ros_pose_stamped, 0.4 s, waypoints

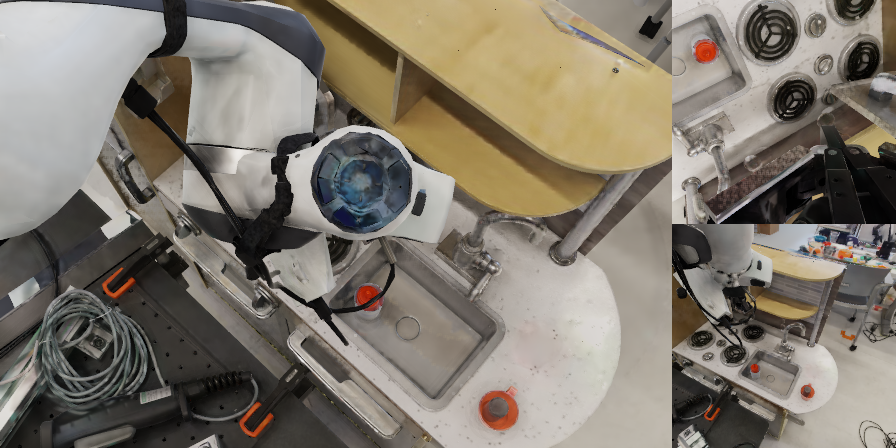R 536 -34 337, 29 33 -90, 21 89 40, 0. Camera 267 -284 1062, 29 29 -91, 71 -71 0
pose: {position: {x: 0.5359, y: -0.0341, z: 0.3372}, orientation: {x: 0.133, y: 0.965, z: 0.190, w: 0.123}}
gripper: {position: 0.0000}

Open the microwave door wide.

pose: {position: {x: 0.6069, y: -0.0194, z: 0.3194}, orientation: {x: 0.137, y: 0.943, z: 0.281, w: 0.114}}
gripper: {position: 0.0011}
